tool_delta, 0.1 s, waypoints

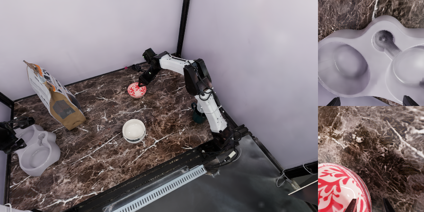R -101 728 646, -57 82 -2, 43 32 84, 33. L -623 663 250, -9 98 19, 76 19 -62, 79. Camera 779, 1 83 55, 100 -1 0

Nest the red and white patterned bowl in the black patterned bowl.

R500500500500500500467 L500500500500501500499
